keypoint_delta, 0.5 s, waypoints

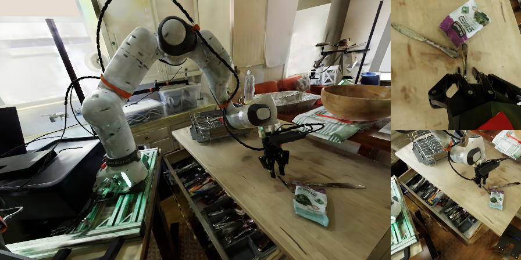R 306 483 493, 10 90 -42, -96 -1 -26, 38. Camera 500, -5 43 90, 99 11 0

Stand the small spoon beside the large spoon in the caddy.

R500508501495500503511502506
